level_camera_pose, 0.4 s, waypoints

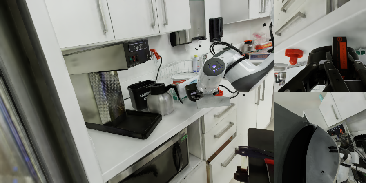R 306 338 776, 15 65 74, -98 2 18, 25. Camera 418, -5 29 96, 98 18 0
R576585444515565574402502518025

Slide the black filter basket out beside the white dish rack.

R575590446513562578401500517000
